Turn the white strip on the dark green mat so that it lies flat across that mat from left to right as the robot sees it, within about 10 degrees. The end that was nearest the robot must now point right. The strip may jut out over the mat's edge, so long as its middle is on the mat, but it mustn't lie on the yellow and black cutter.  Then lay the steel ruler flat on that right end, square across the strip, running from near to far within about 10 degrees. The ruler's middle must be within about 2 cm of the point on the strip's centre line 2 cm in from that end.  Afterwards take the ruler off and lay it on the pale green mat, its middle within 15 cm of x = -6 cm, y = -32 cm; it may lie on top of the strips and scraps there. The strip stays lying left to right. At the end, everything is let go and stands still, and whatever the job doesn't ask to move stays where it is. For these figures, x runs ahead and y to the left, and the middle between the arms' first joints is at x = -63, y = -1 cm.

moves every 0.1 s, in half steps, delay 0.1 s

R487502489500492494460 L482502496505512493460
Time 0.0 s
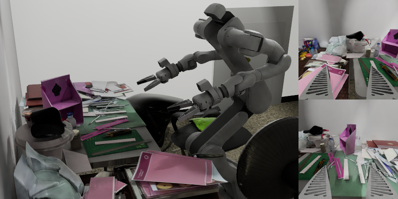C520 R485663751413537469466499594119e642613786 L526657630410532471469499595119e675615695

R472504477502482488460 L464504493509526486460
R463500467500478487460 L447492494512532485460e448638362
R462498465500478487472 L440488495509532486464e421638329
R461498467500478487481 L439488497507534486473
R459496466500478487500 L441486493508532484494
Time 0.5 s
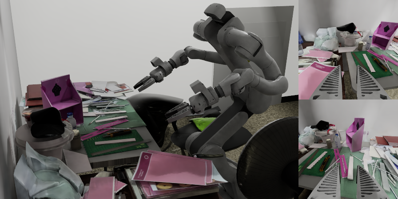C520 R479665745424548455451503587046e623634792 L517661628412548498493492599036e663636666

R457496465502480488500 L443490488508532484500
R457498467503480486500 L443490486508532484500
R453500464504480484500e318558534 L445496482507530479500
R450500463505482485500e314522561 L446504478505526474500e446352285
R446506466507488486500 L436514483505522463500e404332289
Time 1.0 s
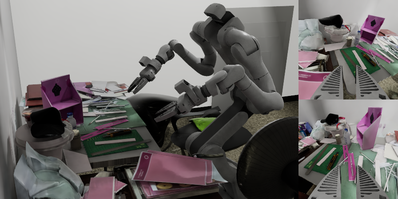C520 R471666734441558443437512577047e586651801 L506661629422558523516483597038e642635625

R446512468510492484500e339458587 L422518480505518457500e359318307
R459512479510494489500e386458567 L438508471500510466500e384346361
R457514472512502490500e387472525 L443508464492490469500e389382407
R455520458515510488500 L443512475485476476500
R464510470508508495500 L460508498490482486500e438428465
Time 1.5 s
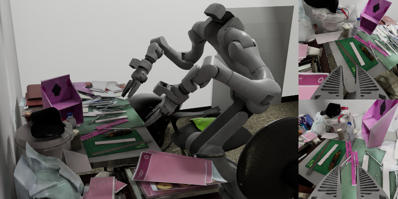C520 R464671725450568447437514576047e558646812 L494668630439575528515476596038e622610598

R467510469510512495500e434476506 L460512500489476483500e434414465
R474520459511518493500e429464519 L458518498488468481500
R466520464513522494500 L448506498486468484500
R466516460513522494500 L442496509488470487500
R461510460512524496500e346308574 L439498523492470487500e372378484
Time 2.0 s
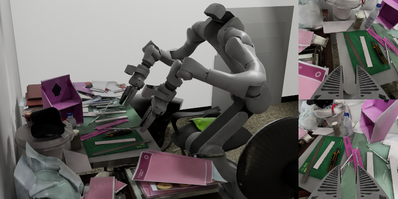C520 R463680712453578458446513583047e539638812 L488679636452587510489483598038e601597593

R442506479515530499500e336286543 L435496510491466484500e348324496
R429508489516536497500e309236486 L429500502488460479500e317304523
R428500506513538498500e333250474 L439492486486464484500e349326529
R414506516520546499500e321228429 L434498476482458479500e327316561
R401512528524552498500e326228399 L425510471480456478500e319334588
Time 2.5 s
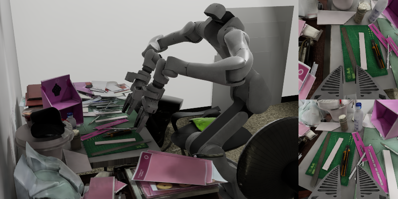C520 R468684696458581460448515584047e516616811 L483685647463593506475484596038e576581596

R388514538530556500500e339240376 L415516469478458477500e322364610
R371510556534556506500e361260371 L411508470478464484500e350402614
R358496576533548514500e394284394 L424478487485484501500e420440575
R357476578527538520500e430318422 L472486507
R377460545518526521500e456370433 L482508508500500500500
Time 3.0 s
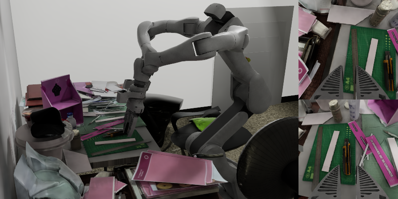C520 R462694699459589482469505595047e497593796 L471688644475596489454498589038e550563612

R427456484503512514500 L478522513
R484492473502506501500 L482528515501498496500e464492540
R493504483503506499500e490474458 L486524516e468486542
R496506488e491466461 L477508511
R490496486500502500500 L482508508
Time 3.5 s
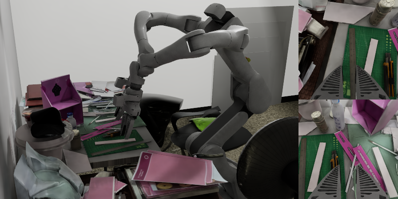C520 R453690697453588488476500597047e492578785 L467693646477597489453498588038e545562618

R491496488 L492512505501498498500
R495500492e496472471 L494512506e486498521
R500502489501502498500e495464466 L495510507e486496521
R490492488 L492506505
R491496488 L492506505
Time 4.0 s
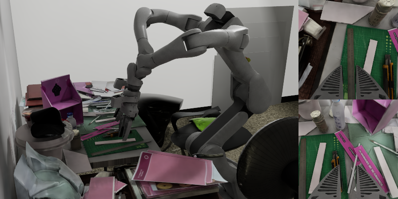C520 R453690695454588490478500598047e491573780 L465696647478597489453499588038e542562621

R495502496e498476476 L496506505
Re499476478 L499506504
R492490493 L499504502
R495494496 L501502503
L503502503
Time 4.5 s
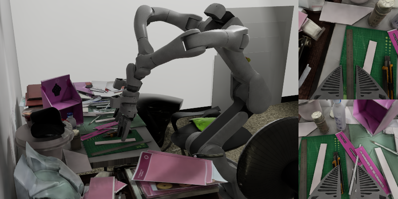C520 R452690694454588490478500598047e490569776 L464696647477597489452499588038e541563622

L503502503
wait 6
L497508501498498499500
L497516501
L494530498
L492540497
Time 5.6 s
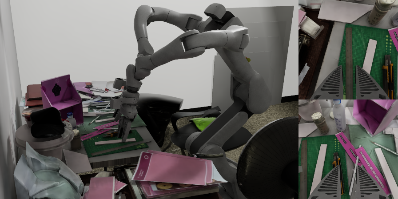C520 R452690694454588490478500598047e490569776 L464700648478597489452499588038e540565624

L492542497
L494538498
L494526498
L496516499
L495508496
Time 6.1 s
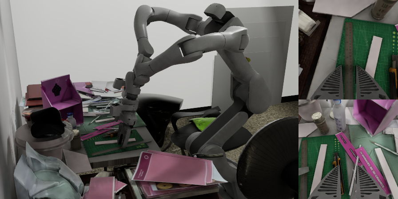C520 R452690694454588490478500598047e490569776 L464708648479597489452499588038e538569626

L495504496
L495502496
L495502496
L495502496
L495504496
L495504496
L495504496
L495504496
L495504496
L495504496
L495504496
L495504496
L495504496
L495504496
L495504496
L495504496
L495504496
L495504496
L495504496
L495504496
L496504499
L500502500
L500502500500500500494
Re500490489 L500502500502500501494
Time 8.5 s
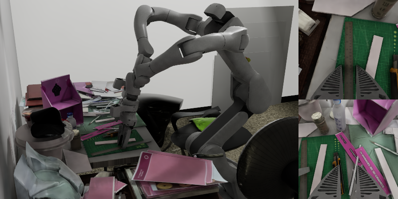C520 R452690694454588490478500598047e490569776 L464708648478597489452499588037e538570626

Re500490489 L501502498502500501488
R499496497 L501502498500500500488
L498500499500500500488
L498498499500500500491
L498498499500500500494
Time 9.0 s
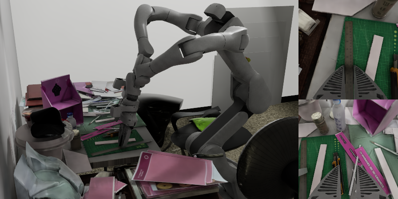C520 R452690694454588490478500598047e490568775 L464708648479597489452499588024e538570625

L497500501500500500494
L497494501500500500504
L498490499
L499480497
L500470494
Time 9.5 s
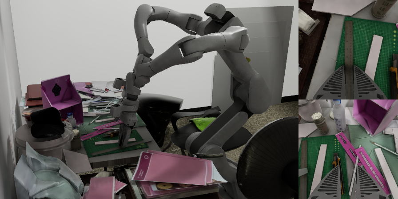C520 R452690694454588490478500598047e490568774 L465707649479597489452499588024e539568624

R503504491503502499509e499496480 L509456480499504502500
R507506479503502499509e498500471 L516450467499508502500
R511506451499500502505 L527448442499512502500
R521512435 L536450430499514502500
R529520419 L539456427499514502500
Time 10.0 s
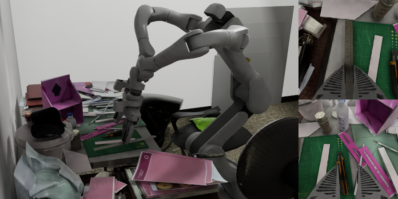C520 R454691686454588490479500598055e490570766 L471698640478597491459499591024e546561617

R533524408 L535464432499514502500
R534524412 L525474447499510502500
R532522422 L515480465499506502500
R524516445 L504488482
R517512464e508526473 L499494491
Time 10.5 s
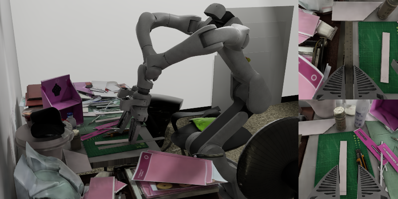C520 R461696667454588490479500598055e492578751 L478693630477597493466499594024e555556609

R510506484e503518491 L498496495e497488508
R505504493 L497496497e495488509
L491492501
L497498501
hold
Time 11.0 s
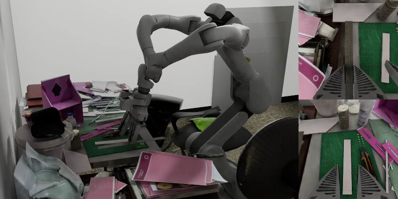C520 R461697665454588490480500598055e493580749 L477692629477597493467499594024e555555609

hold
hold
hold
hold
hold
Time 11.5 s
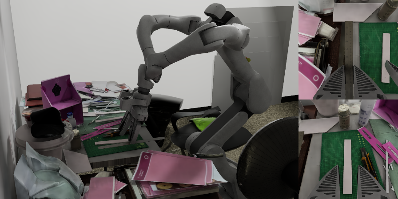C520 R462696665454588490479500598055e493581748 L478692629477597493467499594024e555555609

R501516498
R499532496
R501542496
R502544501
R501542503
R497540501
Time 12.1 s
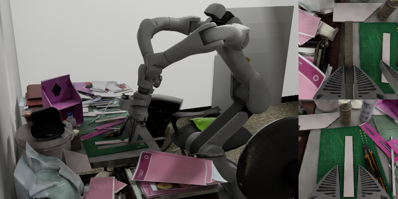C520 R462705664454588490479500598055e494586747 L478692629477597493467499594023e555555609

R497524501500500500494
R499510502500500500494
R497502501500500500488
R497502501500500500488
R499504502500500500488
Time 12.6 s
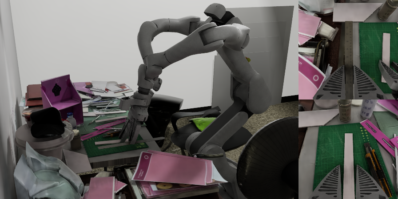C520 R462707664454588491479500598037e494588746 L478692629477597493467499594023e555555609

R499504502500500500488
R499502502500500500488
R499500502500500500490
R499500502500500500491
R499500502500500500494
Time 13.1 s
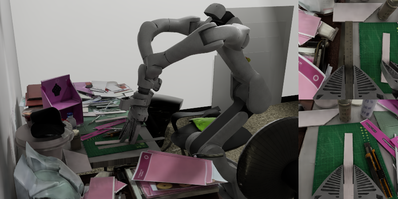C520 R462708664454588490479500598027e494589746 L478692629477597493467499594023e555555609

R499500502500500500504
hold
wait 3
R500494500
R500490500
R499478497500492500500
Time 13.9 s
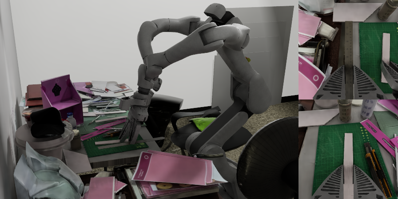C520 R462707664454588490479500598027e494587747 L478692629477597493467499594023e555555609

R499470496500484500500
R498464493500466500500
R499464491500452500500
R499470491500438500500
R498478489500430500500
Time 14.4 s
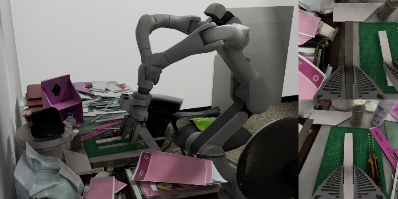C520 R462701663459588478452500588027e492579753 L478692629477597493467499594023e555555609

R499486491500428500500
R497490490500428500500e496480541
R496492492502428501500e497492531
R497498497502430501500
R497502497502430501500
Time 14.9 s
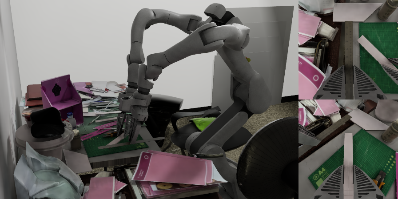C520 R464699659481588457408500540028e490572762 L478692629477597493467499594023e555555609

R496504492500430500500
R497510490500432500500
R499518485500434500500
R502524484498448499500e503566474
R504528484497460501500e506572479
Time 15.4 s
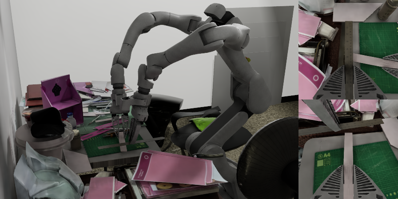C520 R463703658511589455403500476028e491577758 L478692629477597493467499594023e555555609

R506526489498478499500
R503520491498492499500
R504510489
R505506491
R503502492
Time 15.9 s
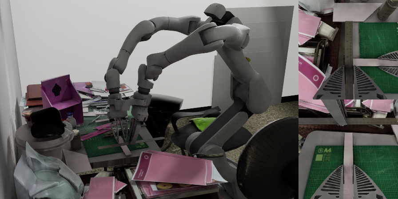C520 R464707658515589456406500467028e491586755 L478692629477597493467499594023e555555609

R501500492
R501498492
R501498492
R501498492
R501498492
R501498492
R501498492
R501498492
R501498492
R501498492
R501498492
R501498492
R501498492
R501498492
R501496492498498499518
R501496492498498499518
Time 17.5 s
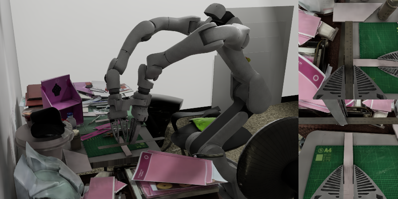C520 R464708658516589456406500467032e491586755 L478692629477597493467499594023e555555609

R499492491499500502513
R502488494
R499478504500504500500
R494468511500510500500 Le494490511
R485454529502526501500 Le494488511
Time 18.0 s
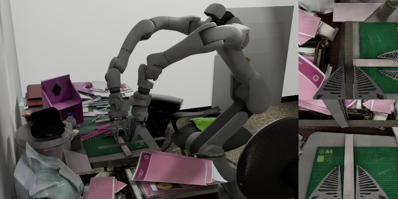C520 R465705658514588456405500469044e491581758 L478693629477597493466499594023e555554609

R481446546504538501500 L493494502
R477446568506550500500 L494500511
R475450580506560500500 L491502518
R473462592506566500500e505468593 L480504537
R474472595506568500500e509490593 L471506556
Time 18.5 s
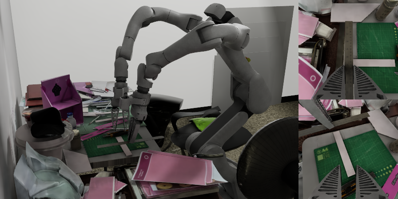C520 R460695672496590457400499509044e490568771 L476692632477597493467499594023e553554612

R477486604508570496500 L465510574
R480488601506570496500 L461512584
R476486596504570495500 L459516589
R476486591504570495500 L459522589
R475488582503564497500e515520552 L463526578e457538555
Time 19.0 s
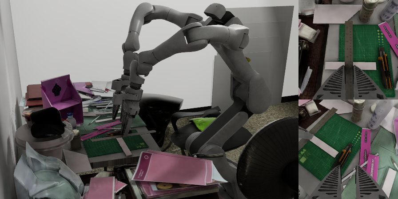C520 R454692699474593474429500570044e493568789 L465694654476597493466498594023e541558624

R478490573501556496500e515524548 L469528569e463540550
R488496551499540496500 L482526544
R490498533501526498500 L489518530
R494496511498512499500 L495510513
R496498499 L499504504
